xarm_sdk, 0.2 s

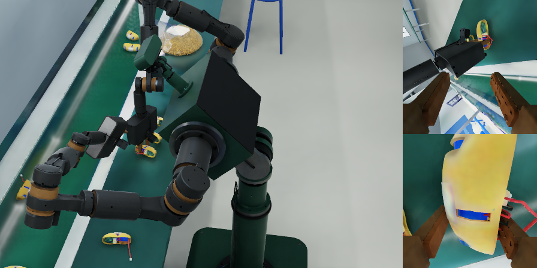R 424 -132 29, -2 4 -100, 37 93 3, 36. L 457 15 191, -16 -80 -58, 46 45 -76, 36. Base. Camera -45 1417 1331, 13 -78 -61, -99 -16 0
right.set_servo_cartesian([424.2, -132.3, 29.3, 178.2, -1.7, 158.2])
right.set_gripper_position(422)
left.set_servo_cartesian([456.5, 15.4, 191.3, -127.1, 17.2, 155.8])
left.set_gripper_position(428)
base.move(0.0, 0.0, 0.0)

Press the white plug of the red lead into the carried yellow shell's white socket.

right.set_servo_cartesian([425.1, -132.4, 27.3, 178.5, -1.6, 158.0])
right.set_gripper_position(341)
left.set_servo_cartesian([457.0, 17.2, 189.7, -127.8, 18.5, 153.3])
left.set_gripper_position(426)
